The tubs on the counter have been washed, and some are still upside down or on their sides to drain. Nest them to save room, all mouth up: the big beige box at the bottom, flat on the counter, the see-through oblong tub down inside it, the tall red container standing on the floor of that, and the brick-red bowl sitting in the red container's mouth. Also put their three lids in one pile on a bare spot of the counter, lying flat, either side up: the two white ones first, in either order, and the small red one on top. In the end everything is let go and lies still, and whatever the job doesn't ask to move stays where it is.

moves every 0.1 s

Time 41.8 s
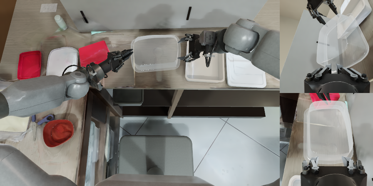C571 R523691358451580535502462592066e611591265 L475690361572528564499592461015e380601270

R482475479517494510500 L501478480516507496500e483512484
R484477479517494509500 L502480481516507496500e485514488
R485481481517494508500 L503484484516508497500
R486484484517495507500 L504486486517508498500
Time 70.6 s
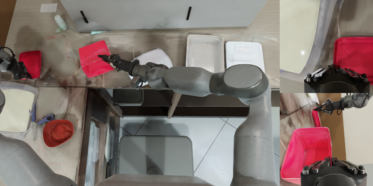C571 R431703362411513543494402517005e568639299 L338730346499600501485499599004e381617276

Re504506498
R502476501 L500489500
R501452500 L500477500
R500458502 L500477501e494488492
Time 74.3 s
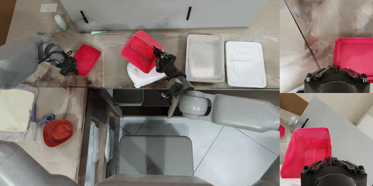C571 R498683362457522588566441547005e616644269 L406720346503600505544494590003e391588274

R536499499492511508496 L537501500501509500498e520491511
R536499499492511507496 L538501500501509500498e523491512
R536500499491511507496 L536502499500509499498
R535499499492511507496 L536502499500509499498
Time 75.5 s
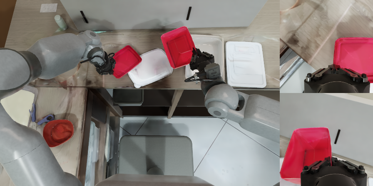C571 R540686360489549586596482523005e629638251 L449722347507600507574491566003e415583286

R538500501492512507496 L537503499500509499498
R538499502493512506496 L536502500501509499498e521501508
R537500502493512507496 L538502501501509499498
R538501502493512507496 L537502501501509500498
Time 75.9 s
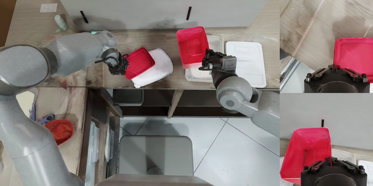C571 R554687359497559581599494508005e631636245 L464723346508599506582490556003e423584289

R524498503496507504496 L523501501501506500498
R521499502497506503496 L520501501501505499498
R521502501495507504496 L521502501500505499498e503508505
R524502502495507504496e503491495 L525502500500506499498e503509505
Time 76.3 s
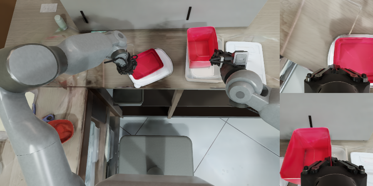C571 R563689359500565576600500499005e632634243 L472723346509599506586489550003e426585291

R515498503498504502496e502492496 L515501501500503499498
R513500502499504502496 L506500501
R511504500498504502496
R512505500497504502496
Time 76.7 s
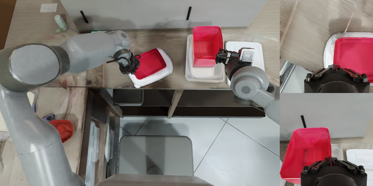C571 R568690359502568574600503494005e633633241 L474723347509599506587489549003e427586292

R509504501498503502496
R509502502499503501496
R508502501498503502496 Le494503500
R508502501498503502496 Le494503500
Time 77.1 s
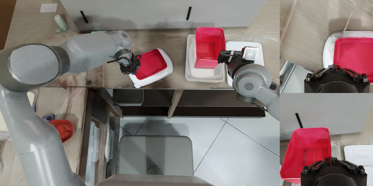C571 R570692359503570571599506490005e633632241 L475723346510599506587489548003e426587292

R509501502499503501496
R505500501
R502499501
R501498501
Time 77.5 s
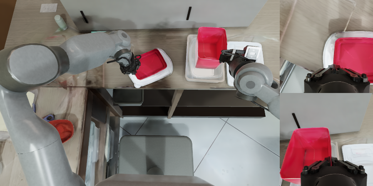C571 R572692359504571571599506488005e633632241 L475723346510599506587489548003e426587292

R501498501
R501498501
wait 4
R501510501502500499496 L500507500
R501520501503500497496 L500515500500500499498
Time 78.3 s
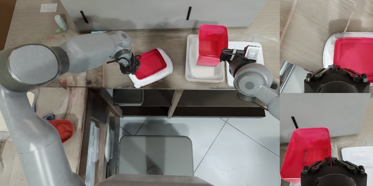C571 R573692361506568573599505487005e633633241 L475725347510599506587488548003e426588292

R499530496 L501516499
R496528496 L499513500
R497525497 L500509501
R498525497 L500507500
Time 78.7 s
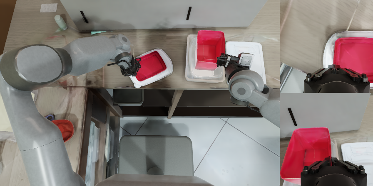C571 R573701360506568573599504488005e633635242 L475730347511599506587488549003e426592294

R497522497 L500502500500500500514
R498518498 L500499500500500500512
R498513498 L500499499500500500509
R498510498
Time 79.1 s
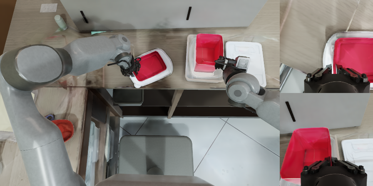C571 R573706360506568573599504488005e633636242 L475730347511599507587487549013e426591294

R498507499500499500514 L500485499
R498505499500499500512 L501470499
R498505497499499500509 L501471500
R499505497 L502487498
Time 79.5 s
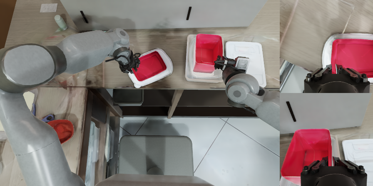C571 R573707361506567574599504488015e632636242 L475721348511599507586487549013e425586291

R499504497 L501499496
R500492495 L501501497
R500482493 L501500498
R501475496 L501500498
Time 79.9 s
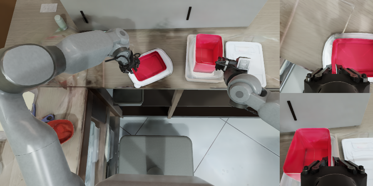C571 R573704358506569572599504489015e633635241 L475721347511599507586487549013e424586291

R501483499 L501500498
R501486499
R500486498
R500485499
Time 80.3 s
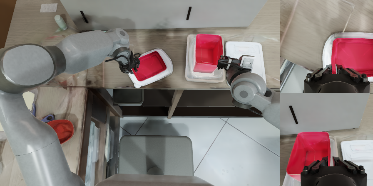C571 R573699357506569572599504489015e634634239 L475721347511599507586487549013e424586291

R500488499
R500490499
R500490499
R500489499
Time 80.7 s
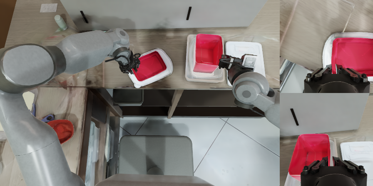C571 R573696356506569573599504489015e634633238 L475721347511599506586487549013e424586291

R500489499
R500492500
R500496500
R500498500
